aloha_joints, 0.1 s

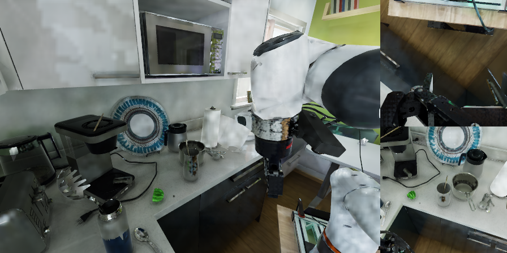R joints 7 -38 19 -130 2 82 13, 268 133 278, -14 -23 -96, -14 97 -21, 87. Camera 321 528 565, 41 -84 -36, -90 -44 1
[0.115, -0.665, 0.330, -2.268, 0.032, 1.425, 0.227, 0.99]

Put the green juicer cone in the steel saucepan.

[0.096, -0.551, 0.304, -2.244, -0.005, 1.536, 0.157, 1.00]
